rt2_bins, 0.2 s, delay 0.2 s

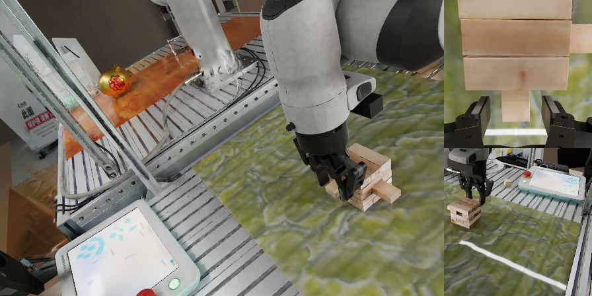R 605 25 67, 0 0 -100, 2 100 0, 45. Camera 824 308 476, -19 -80 -57, -80 46 -38

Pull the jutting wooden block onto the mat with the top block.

0 129 128 127 128 128 128 133
